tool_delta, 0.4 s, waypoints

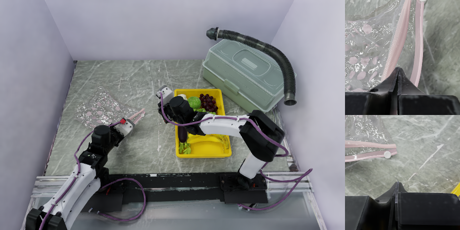R -45 819 504, -65 43 63, 70 0 72, 0. L -234 871 437, 26 46 85, 74 46 -48, 2. Camera 942, 1 86 51, 100 -1 0

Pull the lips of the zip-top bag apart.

R479466515493508502500 L501490509473518518498
